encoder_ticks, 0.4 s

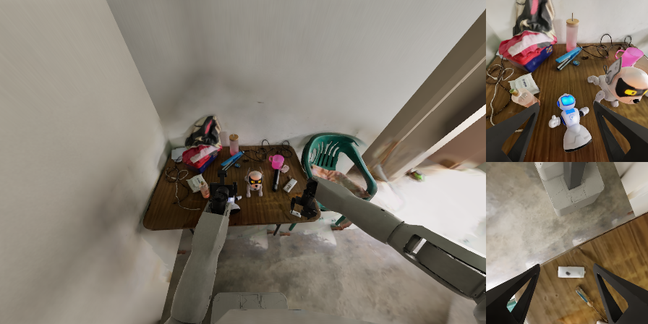R joints -37 -45 62 74 22 43 81, 503 -274 67, -34 15 -93, 41 91 -1, 89. L joints -4 4 -11 -107 12 43 -17, 603 149 219, 85 1 -53, 1 -100 0, 88. Torso joints -205. Base. Camera 158 58 865, 69 -1 -73, 0 -100 1
1628,1539,2756,2894,2293,2536,2965,89,2002,2092,1920,836,2182,2539,1857,88,-205,0,0,2048

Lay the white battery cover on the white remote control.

1628,1539,2756,2894,2293,2536,2965,90,2002,2092,1921,836,2181,2539,1858,90,-205,19,0,2048
